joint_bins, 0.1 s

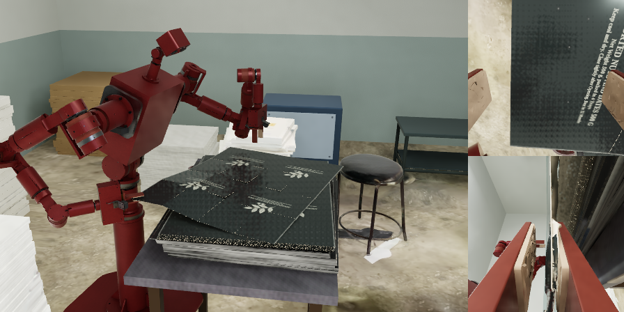R joints 53 -81 -79 -105 138 65 -49, 112 -254 53, 74 67 4, 3 3 -100, 9. L joints 6 66 -60 -113 -75 139 -67, 337 407 98, 2 -2 -100, 0 -100 2, 74. Camera 987 -1675 805, -32 88 -34, 94 34 0

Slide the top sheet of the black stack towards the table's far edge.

127 128 128 127 128 128 128 0 128 128 128 128 128 128 128 255
